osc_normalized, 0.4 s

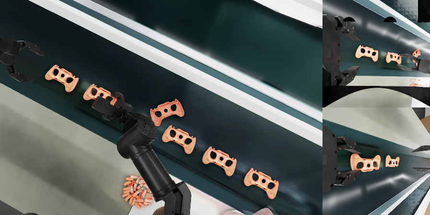R 445 197 28, -2 59 -80, 99 11 5, 69. L 397 507 99, 14 -38 -91, -95 -32 -1, 102. Camera 445 -85 1050, 12 8 -99, 58 -81 0

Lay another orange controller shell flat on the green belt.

[-0.001, 0.000, -0.048, 0.006, -0.010, 0.003, -0.88, 0.000, 0.000, 0.000, 0.000, 0.000, 0.000, -0.88]
